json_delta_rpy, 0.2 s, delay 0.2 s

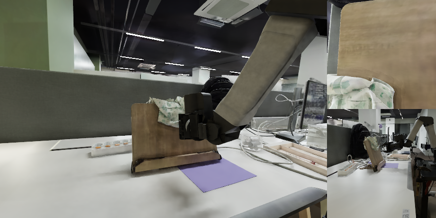R 506 41 178, 85 -50 -14, -18 -2 -98, 37. Camera 43 312 292, 92 -38 -10, -38 -92 5

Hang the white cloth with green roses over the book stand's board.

{"arm": {"position": {"x": -20.9, "y": -1.7, "z": 4.4}, "rotation": {"roll": 0.0, "pitch": 0.2, "yaw": -0.4}}}
